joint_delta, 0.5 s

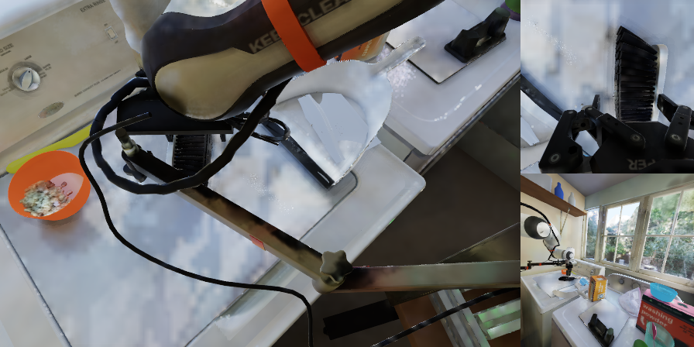R joints 50 39 6 -89 -5 127 74, 578 -396 50, -1 2 -100, 96 -28 -1, 83. Camera 566 -62 533, -13 -44 -89, -96 28 0

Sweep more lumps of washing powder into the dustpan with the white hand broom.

R509540492529490522513501
